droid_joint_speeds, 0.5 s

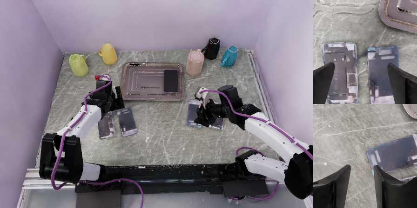R joints 22 61 37 -23 -30 -23, 226 -138 123, 37 68 -63, 85 -53 -7, 39. L joints -13 79 47 -19 -12 -17, 333 255 95, 65 6 -76, 14 -99 4, 85. Camera -187 61 965, 51 -2 -86, -7 -100 -2

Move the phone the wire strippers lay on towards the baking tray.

[0.00, 0.00, 0.00, 0.00, 0.00, 0.00, 0.53, 0.20, -0.05, -0.10, -0.05, 0.07, 0.09, 0.02]
